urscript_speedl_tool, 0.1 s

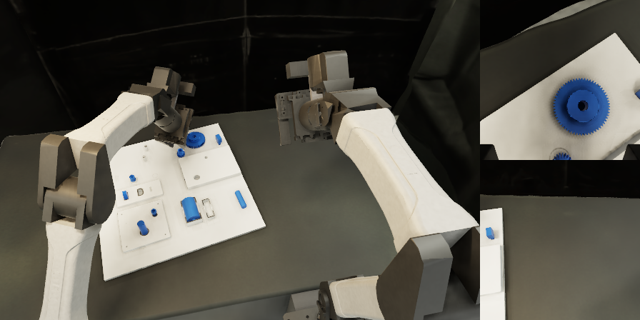R 135 512 487, -13 71 70, 98 0 18, 74. L -171 665 601, 12 86 49, 97 0 -24, 32. Camera 716, 0 77 64, 100 0 0

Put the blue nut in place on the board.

speedl(in_tool([0.000, 0.000, 0.000, 0.00, 0.00, 0.00]), a=5) # right
rq_move(0) # right
speedl(in_tool([-0.004, 0.001, -0.004, 0.00, 0.00, 0.00]), a=5) # left
rq_move(145) # left
